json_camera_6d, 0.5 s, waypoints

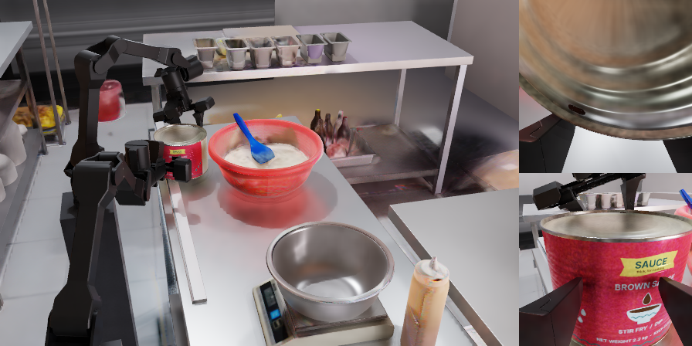R -253 -43 1466, 26 -38 88, 96 13 -23, 55. L -208 -126 1606, 29 89 34, -93 18 32, 56. Camera 802, 0 -87 -50
{"right": {"position": [-0.253, -0.043, 1.466], "rotation": [0.030, -0.914, -0.405, 0.964, 0.133, -0.229], "gripper": 0.055}, "left": {"position": [-0.208, -0.126, 1.606], "rotation": [-0.225, 0.409, -0.884, -0.931, 0.178, 0.320], "gripper": 0.056}}

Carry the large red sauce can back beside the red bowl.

{"right": {"position": [-0.245, -0.072, 1.485], "rotation": [0.031, -0.894, -0.447, 0.957, 0.155, -0.245], "gripper": 0.054}, "left": {"position": [-0.199, -0.137, 1.624], "rotation": [-0.256, 0.382, -0.888, -0.925, 0.171, 0.340], "gripper": 0.055}}
